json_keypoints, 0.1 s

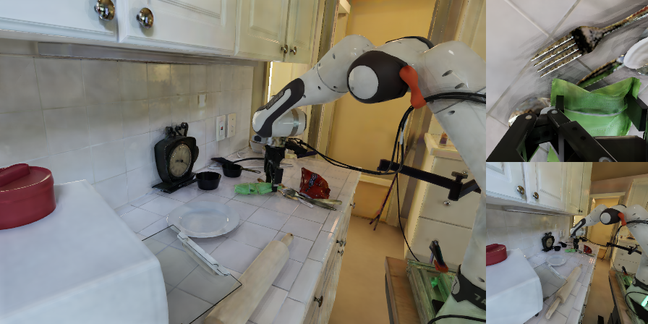R 548 -420 17, 1 0 -100, -55 84 -1, 64. Camera 325 624 455, 30 -90 -31, -94 -33 6
{"arm": {"points": [546.9, -419.6, 136.6, 570.9, -455.0, 16.9, 525.1, -384.7, 16.3]}}

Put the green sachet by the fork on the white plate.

{"arm": {"points": [547.1, -420.3, 135.9, 562.1, -443.2, 15.9, 532.1, -397.1, 15.9]}}
